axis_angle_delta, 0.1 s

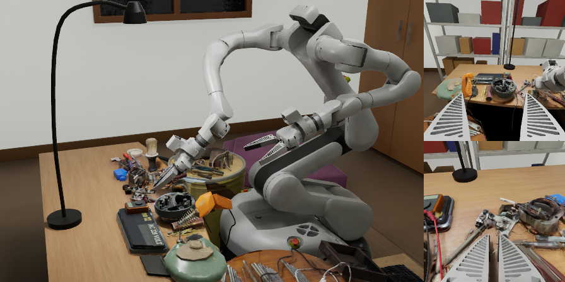R 629 -15 40, 70 -10 -71, -15 -99 0, 17. L 337 250 232, 93 -2 -37, -1 -100 2, 119. Camera 1014 1693 864, -32 -88 -34, -94 34 0

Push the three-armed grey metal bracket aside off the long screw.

right position: 0.2 -0.2 0.0; rotation: -0.01 -0.43 -0.90 0.2; gripper: 1.7
left gripper: 11.9
